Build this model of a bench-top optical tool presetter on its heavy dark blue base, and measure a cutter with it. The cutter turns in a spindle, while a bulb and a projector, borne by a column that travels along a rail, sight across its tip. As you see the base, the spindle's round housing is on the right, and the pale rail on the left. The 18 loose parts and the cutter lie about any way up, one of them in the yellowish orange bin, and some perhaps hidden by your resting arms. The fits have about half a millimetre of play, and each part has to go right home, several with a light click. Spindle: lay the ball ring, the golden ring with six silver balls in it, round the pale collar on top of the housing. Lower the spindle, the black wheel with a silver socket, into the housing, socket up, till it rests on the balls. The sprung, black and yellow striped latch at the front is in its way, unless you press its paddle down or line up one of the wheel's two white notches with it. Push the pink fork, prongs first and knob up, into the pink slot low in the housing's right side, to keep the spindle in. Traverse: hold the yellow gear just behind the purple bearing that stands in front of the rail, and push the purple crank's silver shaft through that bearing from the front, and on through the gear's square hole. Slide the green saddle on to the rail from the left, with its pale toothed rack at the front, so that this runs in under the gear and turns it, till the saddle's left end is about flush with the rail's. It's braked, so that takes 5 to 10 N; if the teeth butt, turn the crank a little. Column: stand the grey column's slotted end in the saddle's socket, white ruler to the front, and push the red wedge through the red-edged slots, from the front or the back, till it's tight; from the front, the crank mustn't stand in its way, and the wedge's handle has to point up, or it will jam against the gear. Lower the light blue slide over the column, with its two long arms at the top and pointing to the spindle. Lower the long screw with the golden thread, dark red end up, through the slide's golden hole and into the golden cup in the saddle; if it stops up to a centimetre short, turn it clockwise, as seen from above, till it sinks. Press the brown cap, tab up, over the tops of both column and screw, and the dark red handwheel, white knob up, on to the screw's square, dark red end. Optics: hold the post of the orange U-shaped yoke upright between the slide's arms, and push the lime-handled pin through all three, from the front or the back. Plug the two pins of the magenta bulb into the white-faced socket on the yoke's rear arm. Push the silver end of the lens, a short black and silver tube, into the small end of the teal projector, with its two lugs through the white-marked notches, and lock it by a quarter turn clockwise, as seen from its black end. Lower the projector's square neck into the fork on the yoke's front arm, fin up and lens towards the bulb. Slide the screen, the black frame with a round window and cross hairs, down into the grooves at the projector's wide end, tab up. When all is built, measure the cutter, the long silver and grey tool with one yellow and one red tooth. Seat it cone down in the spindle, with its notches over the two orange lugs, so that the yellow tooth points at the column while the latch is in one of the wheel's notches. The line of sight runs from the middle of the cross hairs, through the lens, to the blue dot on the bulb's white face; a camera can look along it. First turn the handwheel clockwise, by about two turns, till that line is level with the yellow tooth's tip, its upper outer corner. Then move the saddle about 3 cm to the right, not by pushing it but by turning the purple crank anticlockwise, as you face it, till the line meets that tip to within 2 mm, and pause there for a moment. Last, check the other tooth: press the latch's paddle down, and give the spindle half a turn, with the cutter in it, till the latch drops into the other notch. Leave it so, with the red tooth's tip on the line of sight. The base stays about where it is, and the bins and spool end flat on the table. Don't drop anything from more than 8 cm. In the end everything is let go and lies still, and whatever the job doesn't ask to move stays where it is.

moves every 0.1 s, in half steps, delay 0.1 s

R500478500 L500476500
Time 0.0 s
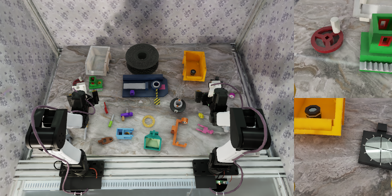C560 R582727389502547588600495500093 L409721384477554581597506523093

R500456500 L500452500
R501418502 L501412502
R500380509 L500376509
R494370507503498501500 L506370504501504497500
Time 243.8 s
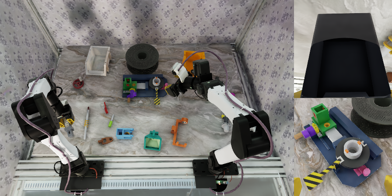C560 R523698391429553545551496586080 L400718341523589462592494540024

R424508521499460498500 L554458550529500506490
R423514520497458497500 L552460560533498509490
R430514516494462496500 L544466559532498507490
R431518512492462497500 L549466568537500509490
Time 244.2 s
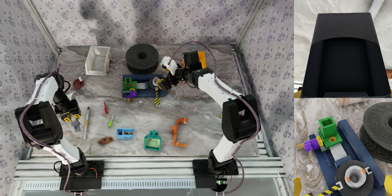C560 R511698399422553534536493593080 L410712346519594473593492534024

R433518507489460496500 L550464576542498510490
R443518504489466496500 L544466572539498509490
R451524498489470496500 L546464578544498509490
R458526490487472495500 L547462584546498510490
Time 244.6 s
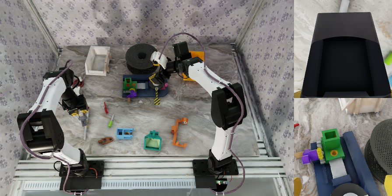C560 R501698404419554523522491597080 L417709352515598486595490530024

R466522489488476497500 L543464579544498509490
R477522484488482499500 L545462585546498510490
R489522476486488498500 L546458591549498511490
R493520479487490500500 L539460586546498510490
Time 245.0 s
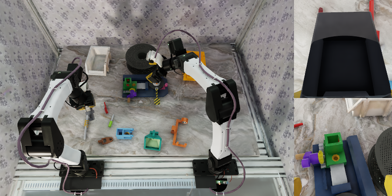C560 R498699405418555518515491598080 L426706358512599500596488524024

R492518482487492500500 L542454593551496510490
R490518483489492501500 L545450598556496512490
R491518484489492501500 L540452592553496511490
R493516485491494500500 L547448597557496509490
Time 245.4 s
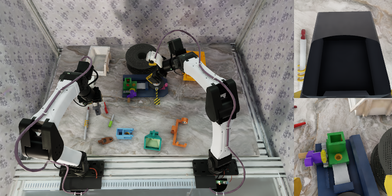C560 R497700404418555515513493599080 L435703365509598515598488518024

R495510489494496501500 L546446602559496508490
R498502495 L542450593554496508490
L548446597556496507490
L553446601561496508490
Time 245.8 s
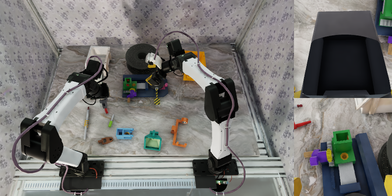C560 R497701402418556511511496599080 L441700372506595531599490512024

L545450594555496506490
L551450598557496505490
L554450603560494506490
L549456594553494505490
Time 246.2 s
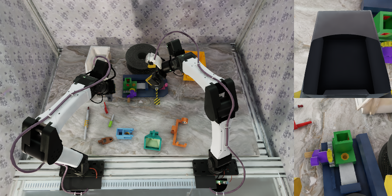C560 R497701402418556511511497599080 L449696380504588548599492506024

L554458594552496503490
L552456595554494502490
L557454597556496503490
L561452595556498503490
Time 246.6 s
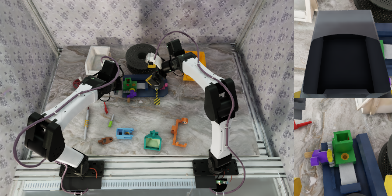C560 R497701402418556511511497599080 L456695387503580560600494503024

L558448594556498503490
L557446591556498503490
L551450582554498502490
L546456576551496501490
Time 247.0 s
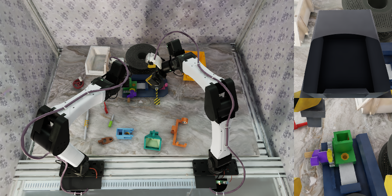C560 R497701402418556511511497599080 L464694395503569573600498498024

L535468563543494498490
L527478554538494496490
L520482544531494495490
L517482538528492494490
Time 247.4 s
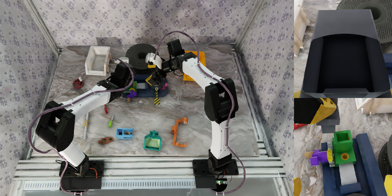C560 R497701402418556511511497599080 L466696398502564577600500497024

L517474536527492492490
L516474535525492493490
L518478534523494494490
L518480534523494494490
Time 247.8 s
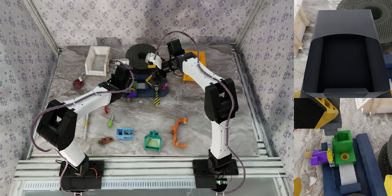C560 R497701402418556511511497599080 L466697398502563578600500497024

L517484532523494494490
L516486530523494494490
L517482532523494492490
L517476532523494492490
